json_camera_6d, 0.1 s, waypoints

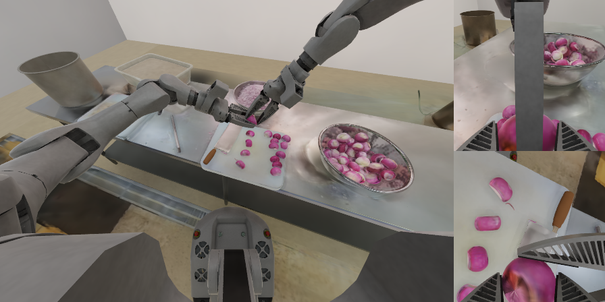R 112 -137 595, -50 50 71, -87 -30 -39, 51. L 103 -134 603, 91 25 33, -1 82 -58, 58. Base. Head 0 54. Camera 626, -1 -58 -81
{"right": {"position": [0.112, -0.137, 0.595], "rotation": [-0.016, 0.813, -0.583, -0.869, -0.300, -0.395], "gripper": 0.051}, "left": {"position": [0.103, -0.134, 0.603], "rotation": [0.415, -0.523, -0.745, -0.011, 0.815, -0.579], "gripper": 0.058}, "base": [0.000, 0.000, 0.000], "head": [-0.001, 0.946]}

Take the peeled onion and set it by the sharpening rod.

{"right": {"position": [0.114, -0.141, 0.596], "rotation": [-0.017, 0.813, -0.582, -0.868, -0.300, -0.395], "gripper": 0.067}, "left": {"position": [0.103, -0.132, 0.603], "rotation": [0.415, -0.528, -0.741, -0.002, 0.814, -0.581], "gripper": 0.051}, "base": [0.000, 0.000, 0.001], "head": [0.000, 0.943]}
